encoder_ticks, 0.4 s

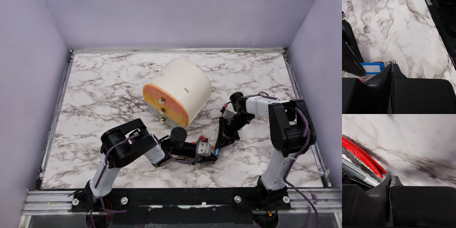R joints 10 107 57 -47 -34 13, 217 -159 21, -21 54 -82, -15 -84 -52, 3. L joints -58 119 41 66 40 11, 155 -136 46, -15 -98 -16, -98 16 -7, 4. Camera -164 38 965, 49 0 -87, -1 -100 0
2162,3264,2697,1511,1660,2198,3,1386,3407,2518,2803,2501,2175,4

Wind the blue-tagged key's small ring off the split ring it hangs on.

2181,3250,2727,1463,1740,2235,0,1379,3390,2535,2721,2478,2199,1
